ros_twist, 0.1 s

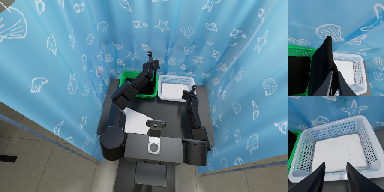R 538 -260 212, 84 12 -53, -4 -96 -28, 36. L 666 8 368, 70 -34 -63, -2 -89 46, 9. Camera -161 42 1257, 51 3 -86, 9 -100 2

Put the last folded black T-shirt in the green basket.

right_twist: {linear: {x: 0.000, y: 0.000, z: 0.000}, angular: {x: 0.00, y: 0.00, z: 0.00}}
right_gripper: {position: 0.036}
left_twist: {linear: {x: -0.001, y: 0.138, z: -0.091}, angular: {x: 0.31, y: -0.01, z: -0.04}}
left_gripper: {position: 0.000}
